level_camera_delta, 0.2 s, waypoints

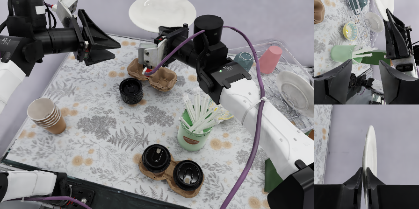R 8 398 482, -73 16 67, 2 -97 25, 5. L -120 401 418, 80 34 49, 45 -88 -13, 48. Camera 750, 0 85 52, 100 0 0

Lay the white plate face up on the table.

R500501500499500501495 L505490540490487486495
